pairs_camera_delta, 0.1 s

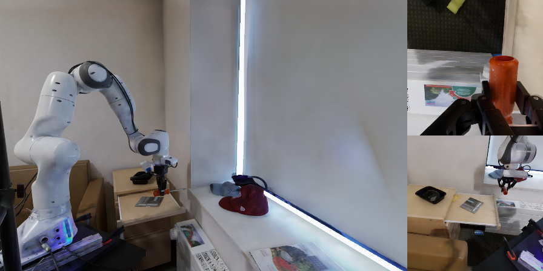R -235 318 1110, -1 99 11, -43 -10 90, 31. Camera 579, 1 -99 -13

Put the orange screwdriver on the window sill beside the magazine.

position x=+28 y=-11 z=-24 rotation rx=+1.4 ry=-1.0 rz=-0.4 grip=-31
